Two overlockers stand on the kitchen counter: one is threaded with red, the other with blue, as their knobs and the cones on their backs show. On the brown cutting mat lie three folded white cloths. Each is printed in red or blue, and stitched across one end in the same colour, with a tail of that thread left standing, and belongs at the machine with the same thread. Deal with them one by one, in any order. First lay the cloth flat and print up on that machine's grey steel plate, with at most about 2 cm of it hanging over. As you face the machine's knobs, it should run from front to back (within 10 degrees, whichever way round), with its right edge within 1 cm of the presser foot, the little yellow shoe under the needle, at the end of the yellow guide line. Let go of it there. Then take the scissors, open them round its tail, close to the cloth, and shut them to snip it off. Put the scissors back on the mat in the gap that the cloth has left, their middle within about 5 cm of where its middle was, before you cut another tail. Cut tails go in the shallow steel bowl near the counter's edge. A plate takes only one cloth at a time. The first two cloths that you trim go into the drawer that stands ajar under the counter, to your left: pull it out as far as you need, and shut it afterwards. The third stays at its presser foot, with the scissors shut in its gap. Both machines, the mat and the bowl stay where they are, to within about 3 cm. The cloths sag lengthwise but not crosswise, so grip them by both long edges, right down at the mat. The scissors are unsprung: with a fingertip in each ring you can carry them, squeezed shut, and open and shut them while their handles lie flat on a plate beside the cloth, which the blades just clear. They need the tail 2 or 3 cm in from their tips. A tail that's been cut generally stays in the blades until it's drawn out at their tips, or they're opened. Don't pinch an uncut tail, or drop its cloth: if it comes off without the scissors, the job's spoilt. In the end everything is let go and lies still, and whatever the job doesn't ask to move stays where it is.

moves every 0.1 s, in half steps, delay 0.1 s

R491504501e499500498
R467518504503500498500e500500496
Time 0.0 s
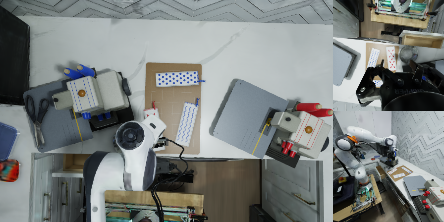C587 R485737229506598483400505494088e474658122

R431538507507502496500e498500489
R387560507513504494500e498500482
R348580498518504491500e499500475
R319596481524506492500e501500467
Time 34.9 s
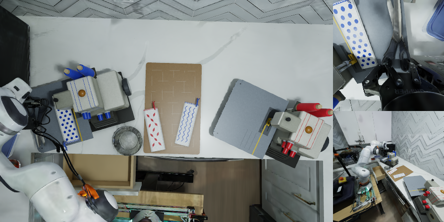C587 R364765270500600498400500498052e438692176

R497504511
R497504511
R499504510
R499502510
R498502508
R498502508
R498502508
R498502508
R498502508
R498502508
R498502508
R498502508503498498460
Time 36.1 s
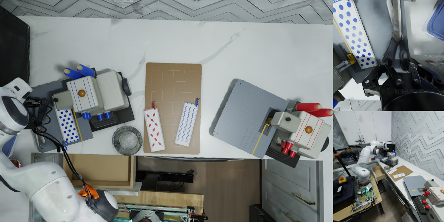C587 R364765270499600499400499498052e438692176

R498502508503498498460
R498502508503498498460
R501504509503498498461
R504504510502498499471
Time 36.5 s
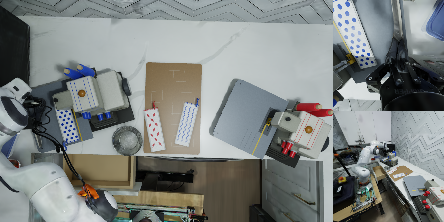C587 R363765270499600499400499497026e438692176

R506504510501500497478
R506504510501500497478
R506504510501500497478
R506504510
R506504510
R506504510
R505504508
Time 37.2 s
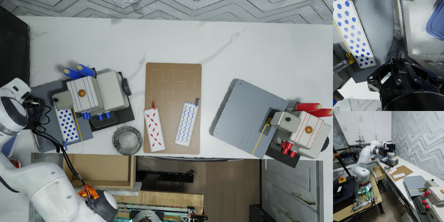C587 R363765270499600499400499497022e438692176

R506504506
R505504504
R506504501
R504504500
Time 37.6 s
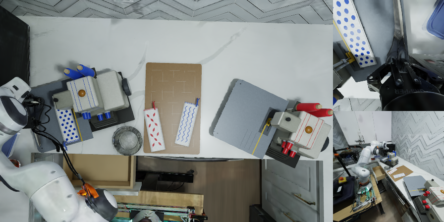C587 R363765271499600500400499497022e438693177

R506504499
R505504497
R505504497
R505504497
R505504497
R505504497
R505504497
R505504497
R505504497
R505480497
R505456497
R505426497500498500490
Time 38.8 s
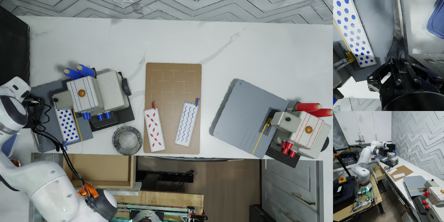C587 R363765271500600500400500498022e438693177

R501396494
R500396488501490502490
R497408480501482502490
R496432472501464502490
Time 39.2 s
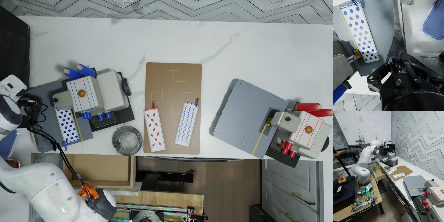C587 R364756271501600499400501496022e437694177

R496448463501448502490
R494460459501430502490
R488466454499418503490
R486472455499420503490
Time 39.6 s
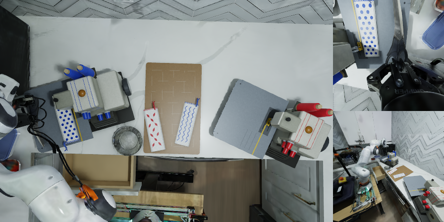C587 R363753269501600500404501470022e437693176

R490476461500428504490
R496476472500446504490
R501474478501460506490
R502470485503474505490
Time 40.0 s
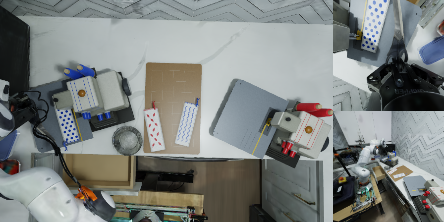C587 R361754266502600498419501441022e437692176

R503468486503484505490
R500468486503492505490
R500468486503494505490
R500468486503496505490
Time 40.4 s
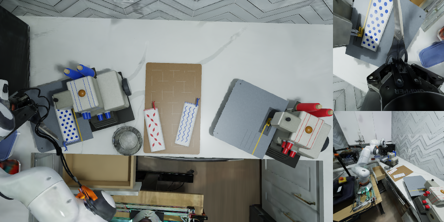C587 R361754265502600498424501435022e437692176

R500468486503496505490
R503470486503498505490
R506480487
R507494489
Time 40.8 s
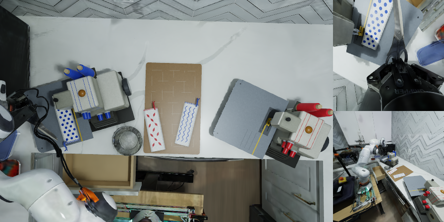C587 R360750265500600500425500434022e439690175

R504506491
R500512496
R497512499
R498506504
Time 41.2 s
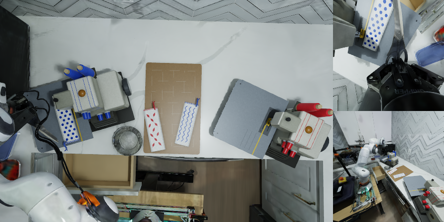C587 R361750263500600500425500434022e440687173

R496500505
R496498505
R496496505
R496496505
R496496505
R496498505
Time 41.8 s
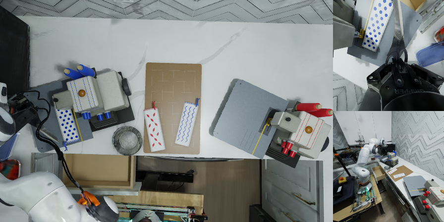C587 R361750263500600500425500434022e440687173

R495500503
R497502502
R497504502
R498504501
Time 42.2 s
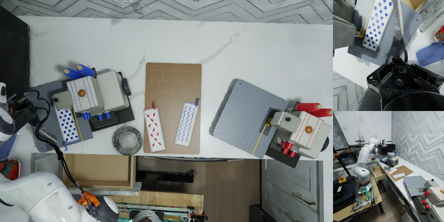C587 R361749264500600500425500434022e440687173

hold
hold
hold
R500498496
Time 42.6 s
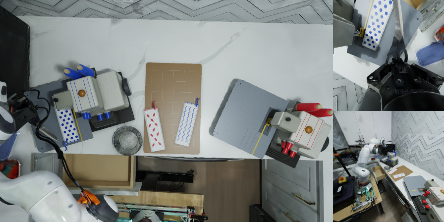C587 R361750264499600500425500434022e440688173

R500498496
R501498494
R500498496
hold
hold
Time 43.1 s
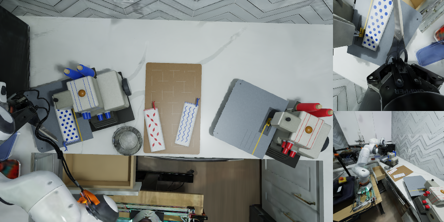C587 R361750264500600500425500434022e440688174

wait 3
R503522498
R504544495
R504566495
R505578497
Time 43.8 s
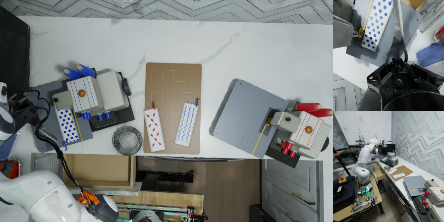C587 R361752263500600499425500434022e440688174

R506570499
R506556499
R506538499
R506526499
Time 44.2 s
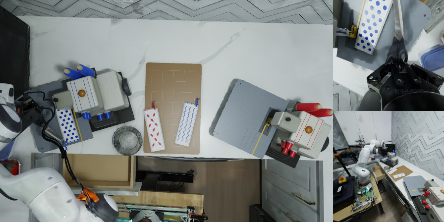C587 R361762263501600498425500434022e440688174

R504516500
R504510500
R506506501
R506504501
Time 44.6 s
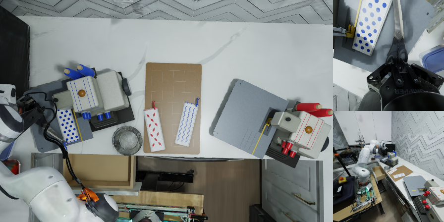C587 R361764263501600498425500434022e440688174

R506504501
R508504497
R509502492
R507500489
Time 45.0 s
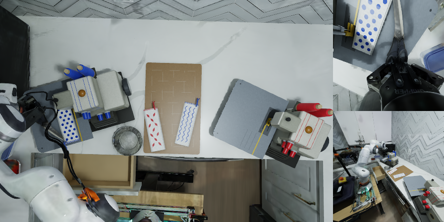C587 R361765264500600500425500434022e440688174

R504498491
R500498493
hold
hold
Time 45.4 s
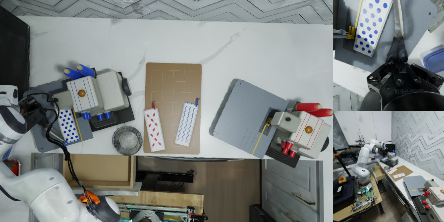C587 R362764263500600500425500434022e441686173

R496502500
R497502502
R497502502
R497502502
R497502502
R497502502
R497502502
R497502502
R497502502500498500540
R497500502500498500540
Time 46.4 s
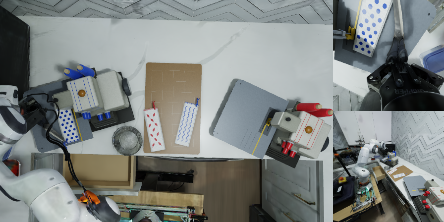C587 R362764263500600500425500434022e442686173

R498500504500498500540
R498500504500500500540
R498504504500500500532
R498506504500500500522
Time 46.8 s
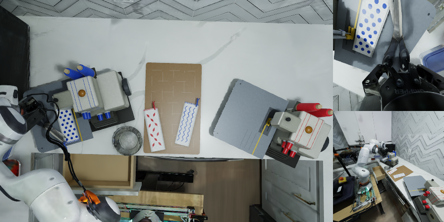C587 R362764262500600500425500434055e442686173

R498508504500500500513
R499510503
R499510503
R499510503
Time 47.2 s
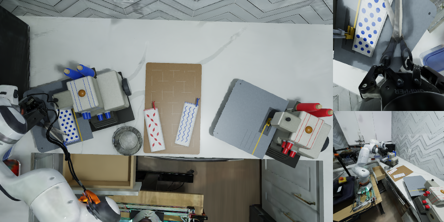C587 R362765263499600500425499434073e442686173

R500508500
R500508500
R500506500
R500506500
R500506500
R500504500
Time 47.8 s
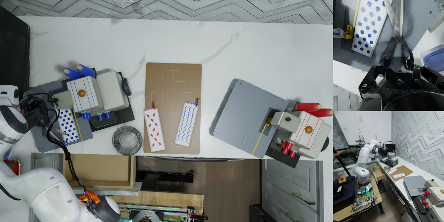C587 R361766263499600500425499434073e441686173

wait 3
R505498492
R510496482
R517494475
R524494466
R532494461
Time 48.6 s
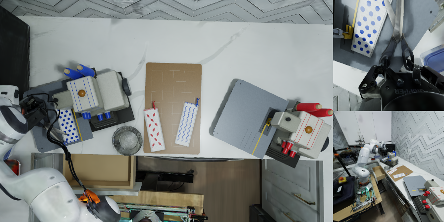C587 R361766263499600500425499434073e442686173

R539494457
R540494459
R540494461
R532492468
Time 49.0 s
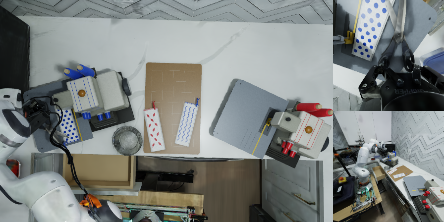C587 R364766260500600500425500434073e444683171

R525490473
R520490478
R516490481
R513490483
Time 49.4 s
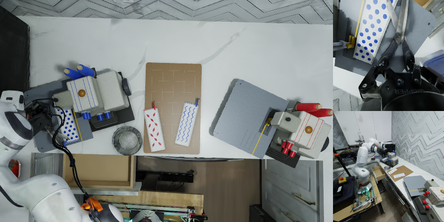C587 R366766258500600500425500434073e445681169

R514490484
R512490485
R508492490
R504494495
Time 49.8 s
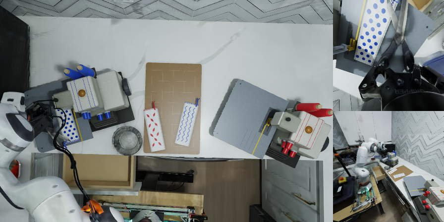C587 R367766256500600500424500435073e446679168

hold
hold
R498504504
R498504504
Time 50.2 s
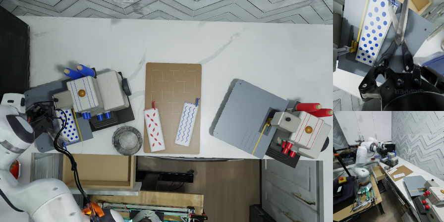C587 R368765256500600500424500435073e447678167

R498502504
R498502504
R498502504
R498502504
R498502504
R498502504
R503504508
R508506514
R515506512
R518504510
R513502506
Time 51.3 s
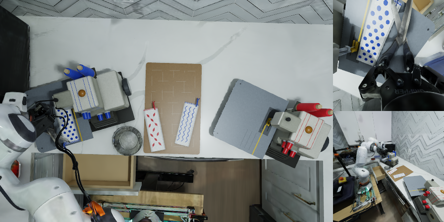C587 R369766257500600500425500434073e447678167

R507502500
R503502498
R502502496
R502502496
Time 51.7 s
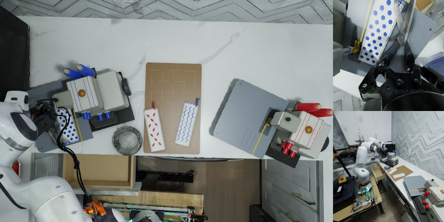C587 R370766258499600500425499434073e448678167

R502502496
R502502496
R502502496
R502502496
R502502496
R503502498
R503500498
R503500498
R503500498
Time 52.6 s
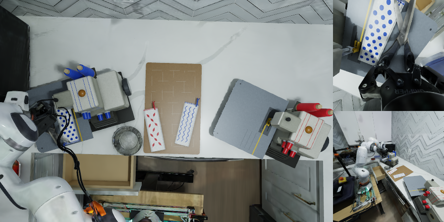C587 R370766257499600500425499434073e448678167

R497500492
R491500489
R488500484
R487500480
R492500479
R499498479
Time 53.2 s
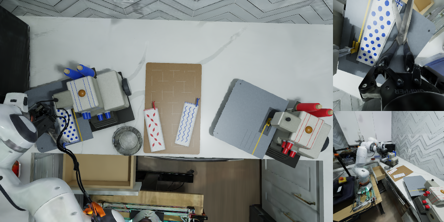C587 R369766256499600500425499434073e448677166

R500498486
R501498490
R499498494
R497498495
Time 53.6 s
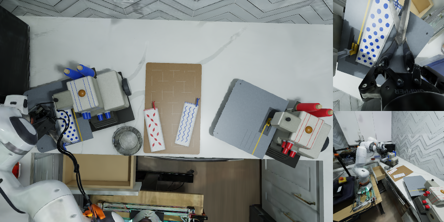C587 R370766254500600500426500433073e448677165

R496498498
R496498498
R496498498
R496498498
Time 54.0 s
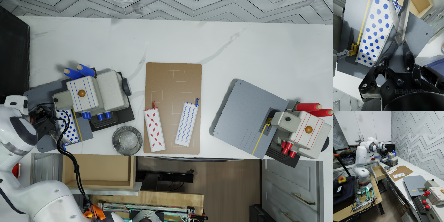C587 R370766254500600500425500434073e448676165

R497498499
R497498499
hold
hold
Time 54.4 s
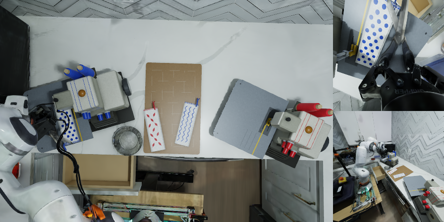C587 R370766254500600500424499434073e448676165

hold
hold
R499496503500498500460
R499494503500498500460
R499494503500498500460
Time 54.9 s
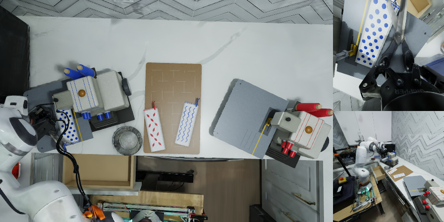C587 R369766253499600500425499434064e448676165

R499498503500498500460
R500500504499500498460
R500498504499500498460
R499498506499500498460
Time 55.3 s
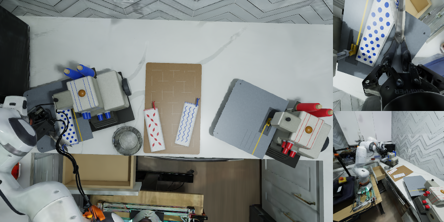C587 R369765253499600500425499434052e448676165

R499496506
R499496506
R499496506
R499496506
R499496506
R499496506
R499498506
R499500506
R499502506
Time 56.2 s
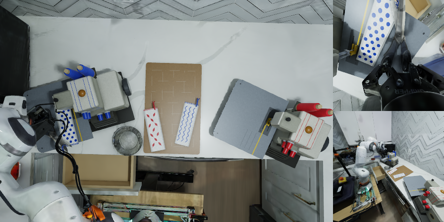C587 R369765253500600500425499434052e448676165

R499502506
R500502504
hold
hold
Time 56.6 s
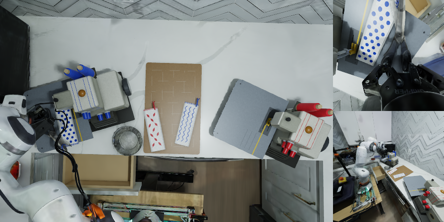C587 R369765254500600499424499434052e448677166

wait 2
R503482501
R503466501
R503450501
R503440501
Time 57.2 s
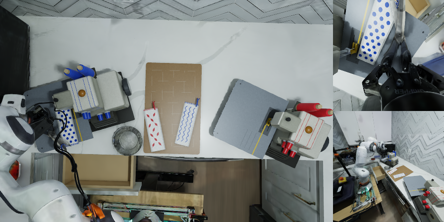C587 R369763254500600499424499435051e448677166

R503448498
R504458495
R506474494
R506486494
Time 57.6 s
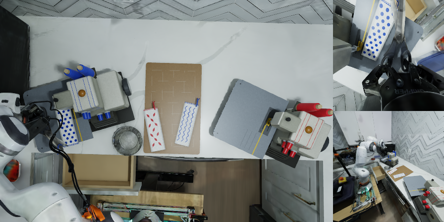C587 R368756255500600499424500435051e448677165

R506494494
R506496494
R504496495
R504496495
R504496495
R504496495
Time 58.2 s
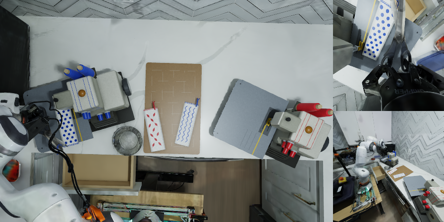C587 R368755255500600500424500435051e448676165

R504498495
R504502495
R504504495
R502504496
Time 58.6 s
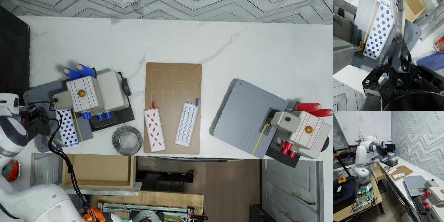C587 R369755254500600500424500435051e448676165

hold
hold
hold
hold
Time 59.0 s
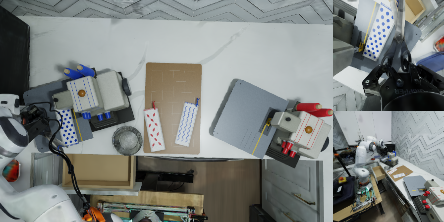C587 R369755254501600499425500434051e448676164

R498500504
R498500504
R498500504
R498500504
R497500502
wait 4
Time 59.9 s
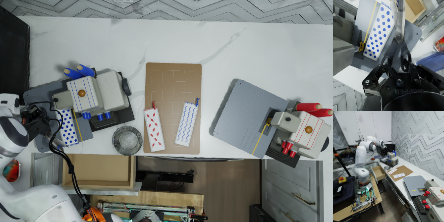C587 R369755254500600500425500434051e449675164

R512482493500498500490
R525462487500496500490
R554426476500492500490
R580398467498490501490
R611376455497484499490
R633366448496482498490
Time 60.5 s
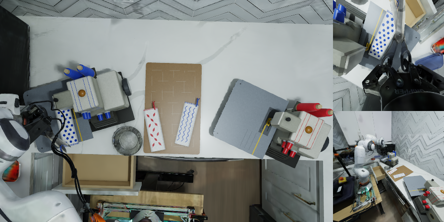C587 R375745254499600501428500431051e452672160

R650372449496476498490
R658384451496472498490
R670408463496466498490
R677426470496462498490
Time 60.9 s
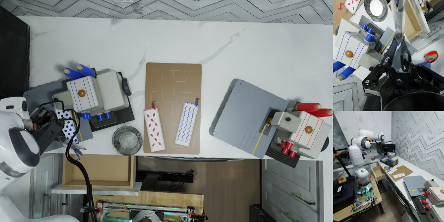C587 R395726249499600501437500422051e461664148

R683452488496460498490
R686470500496458498490
R683492518496460498490
R677508531496460500490
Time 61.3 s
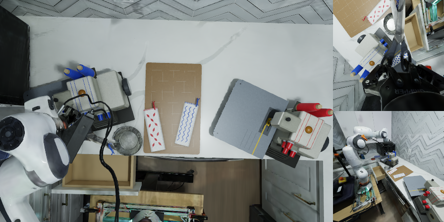C587 R423717249500600502454502411051e468660138

R669526546496462500490
R662538560496464500490
R652550575498466501490
R644562587498468501490
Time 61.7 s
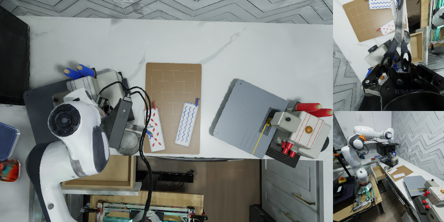C587 R451720255500600500472500404051e472660138

R634578598498472501490
R627588607498474501490
R616598614498478501490
R608604621500482500490
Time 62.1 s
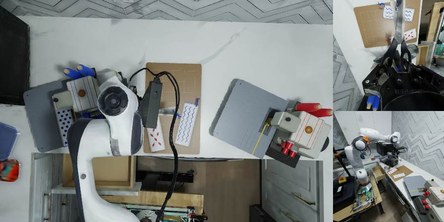C587 R473732266500600500486500401051e475662146

R596614624500486500490
R588622627500490500490
R577630629500494500490
R571636630
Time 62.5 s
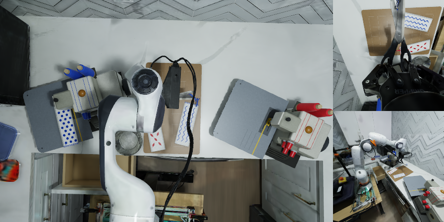C587 R489749280500600500492500400051e477669161

R558640617
R549640606
R531626580
R516610560
